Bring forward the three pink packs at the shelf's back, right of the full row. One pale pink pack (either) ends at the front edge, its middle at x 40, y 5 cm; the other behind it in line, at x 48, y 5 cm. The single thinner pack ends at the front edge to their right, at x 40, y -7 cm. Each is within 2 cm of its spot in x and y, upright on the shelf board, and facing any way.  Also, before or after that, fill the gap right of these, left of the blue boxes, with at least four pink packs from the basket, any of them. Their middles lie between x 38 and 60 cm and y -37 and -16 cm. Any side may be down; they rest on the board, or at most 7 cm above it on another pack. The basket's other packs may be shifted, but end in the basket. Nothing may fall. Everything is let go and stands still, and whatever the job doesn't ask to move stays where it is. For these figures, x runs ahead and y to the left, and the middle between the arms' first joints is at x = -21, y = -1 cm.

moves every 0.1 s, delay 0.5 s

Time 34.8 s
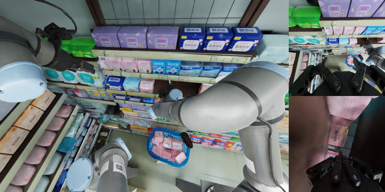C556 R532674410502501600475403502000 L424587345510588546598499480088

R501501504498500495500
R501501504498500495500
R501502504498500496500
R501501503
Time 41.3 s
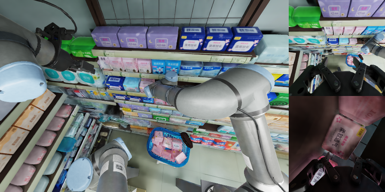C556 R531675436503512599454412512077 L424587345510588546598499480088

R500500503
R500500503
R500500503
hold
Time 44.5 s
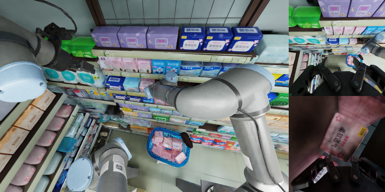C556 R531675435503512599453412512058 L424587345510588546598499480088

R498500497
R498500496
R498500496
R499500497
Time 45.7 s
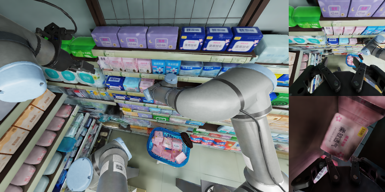C556 R530675432503512599453412512058 L424587345510588546598499480088

R499500500500500500518
R500499500500500500507
hold
hold
hold
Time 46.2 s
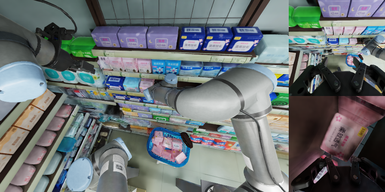C556 R530675432502512599453412512063 L424587345510588546598499480088

hold
hold
hold
hold
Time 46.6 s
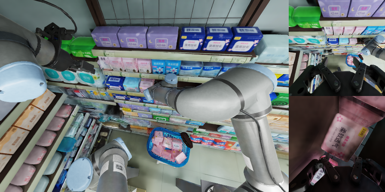C556 R530675431502513599453412512077 L424587345510588546598499480088

R501500502
R501500503500499500500
R501500504500498500500
R500501504500497500500
R500501504
R500502503500498500500
R500502503
R500502503500498500500
R499502503
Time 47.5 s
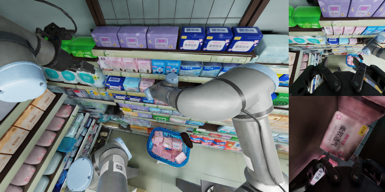C556 R530674432501512599453412511077 L424587345510588546598499480088

R500502503500497500500
R500502503
R500502503
R499502503500498500500
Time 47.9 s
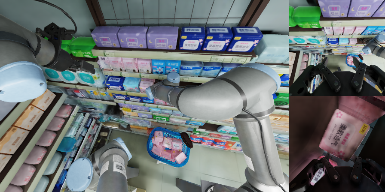C556 R531674433498512599453412510077 L424587345510588546598499480088

R500502503
R500502502
R500502501
R500502500
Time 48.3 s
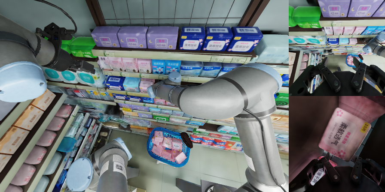C556 R531674434496512599453412509077 L424587345510588546598499480088

R500502500
hold
hold
hold
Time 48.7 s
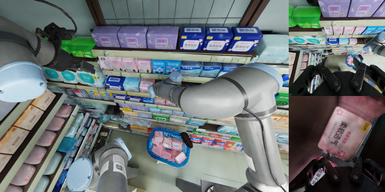C556 R531674435494512599453412508077 L424587345510588546598499480088

hold
R500500501500499500481
R500500501500499500481
R500500500500500500481
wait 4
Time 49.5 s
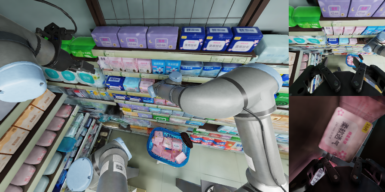C556 R531675435494512599453412508069 L424587345510588546598499480088

hold
hold
hold
hold
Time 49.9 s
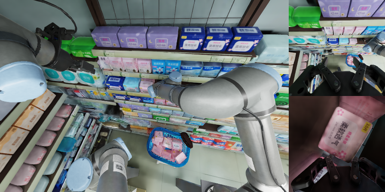C556 R531674435494512599453412508058 L424587345510588546598499480088

R499501494500496500500
R498501488500493500500
R498501483500491499500
R498501484499492499500
R499501490499494500500
R499501491499495500500
R499501490500495500500
R498500487500494500500
R498500489500494500500
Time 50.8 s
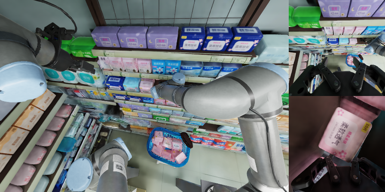C556 R530674431486512598452412503058 L424587345510588546598499480088

R499500490500494500500
R499501491500495499500
R500501493500496500500
R499501494
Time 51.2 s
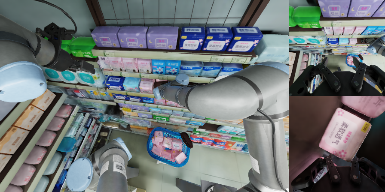C556 R530674428479512597452412500058 L424587345510588546598499480088

R500500494500497500500
R499500493500497499500
R499500494500496499500
R499501495
